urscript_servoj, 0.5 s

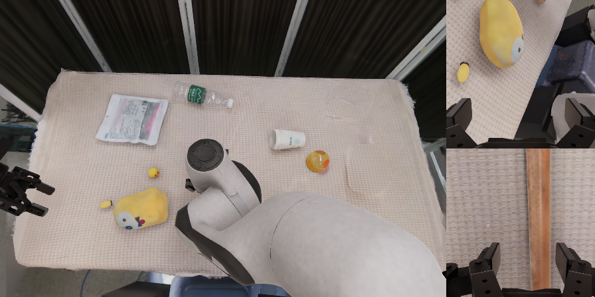R joints 10 13 24 -141 -12 152 -3, 388 32 77, 0 0 -100, 5 -100 0, 51. L joints 18 5 26 -130 -20 91 56, 299 429 202, -24 -68 -69, -63 -43 64, 85. Camera 231 -13 855, 36 3 -93, 9 -100 1
servoj([0.1779, 0.2284, 0.4227, -2.4620, -0.2103, 2.6616, -0.0538]) # right
rq_move(102) # right
servoj([0.3221, 0.0899, 0.4520, -2.2730, -0.3570, 1.5902, 0.9687]) # left
rq_move(0) # left

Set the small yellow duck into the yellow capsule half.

servoj([0.2881, 0.3387, 0.4145, -2.2490, -0.2347, 2.5471, 0.1483]) # right
rq_move(101) # right
